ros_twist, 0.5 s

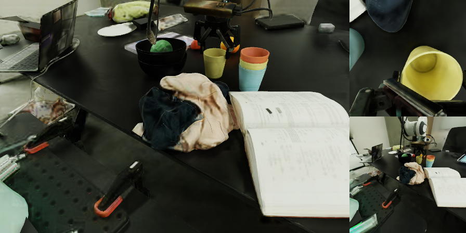R 711 68 71, 0 0 -100, -10 99 0, 83. Camera 54 -321 375, 61 53 -59, 64 -77 -3

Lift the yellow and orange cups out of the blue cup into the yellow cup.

twist: {linear: {x: -0.017, y: -0.004, z: 0.079}, angular: {x: 0.00, y: 0.00, z: 0.00}}
gripper: {position: 0.084}
